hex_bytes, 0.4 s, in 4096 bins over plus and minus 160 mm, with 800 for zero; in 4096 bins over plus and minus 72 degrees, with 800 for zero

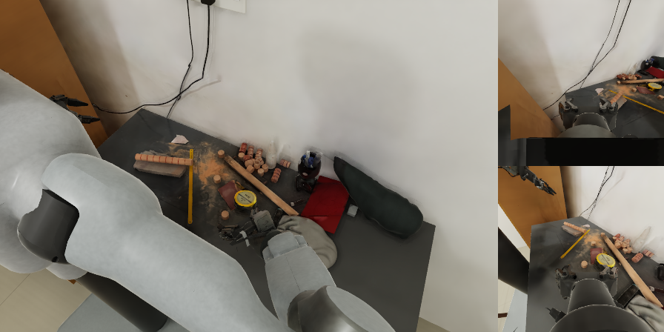R -53 840 466, -46 61 64, 81 0 58, 89. L -500 692 760, 61 60 53, 65 2 -76, 89. Camera 898, 0 79 62, 100 0 0

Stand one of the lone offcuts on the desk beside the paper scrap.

7B77F58777FD7FD7FF99F800800800800800800000
